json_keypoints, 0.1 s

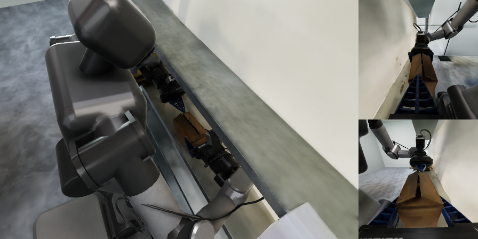R 291 -43 82, -10 98 -14, 99 10 0, 82. L 293 73 119, 10 -98 -17, -99 -10 1, 0. Camera 0 -501 825, 28 58 -77, 90 -43 0
{"right": {"points": [303.7, -160.8, 99.2, 240.5, -47.9, 82.4, 342.2, -37.3, 82.2]}, "left": {"points": [281.6, 190.4, 140.1, 283.5, 71.8, 119.5, 303.4, 73.8, 119.4]}}

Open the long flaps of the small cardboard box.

{"right": {"points": [303.5, -160.4, 99.1, 247.1, -46.9, 82.4, 335.0, -37.7, 82.2]}, "left": {"points": [274.6, 196.3, 134.0, 276.7, 77.8, 112.8, 296.6, 79.8, 112.5]}}
